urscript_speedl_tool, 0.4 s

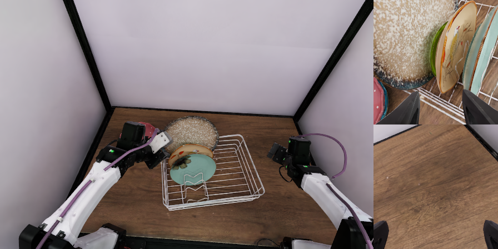R 437 706 475, 27 63 73, 88 14 -45, 88. L -75 633 431, 56 66 51, 57 14 -81, 39. Camera 859, 2 74 67, 100 -2 0

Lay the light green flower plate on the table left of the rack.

speedl(in_tool([0.000, 0.000, 0.000, 0.00, 0.00, 0.00]), a=5) # right
rq_move(0) # right
speedl(in_tool([0.017, 0.036, 0.003, -0.01, 0.05, 0.18]), a=5) # left
rq_move(139) # left
